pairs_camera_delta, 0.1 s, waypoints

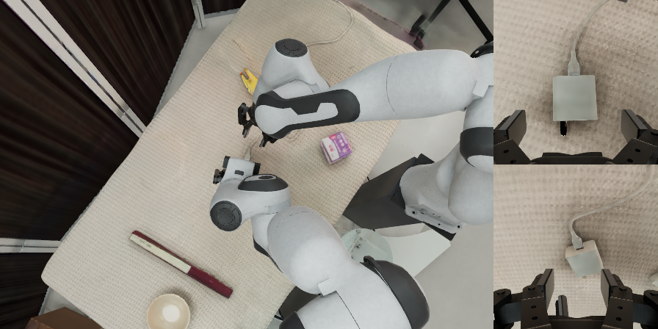R 23 -75 1184, -22 52 82, 85 51 -10, 43. L -12 30 1228, 10 -24 97, 97 22 -4, 85. Camera 1279, 0 -18 -98

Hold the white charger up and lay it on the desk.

R: position x=+2 y=-1 z=-3 rotation rx=+0.1 ry=+0.0 rz=+0.2 | L: position x=+5 y=-8 z=+37 rotation rx=-0.1 ry=-0.2 rz=+0.0 grip=-7
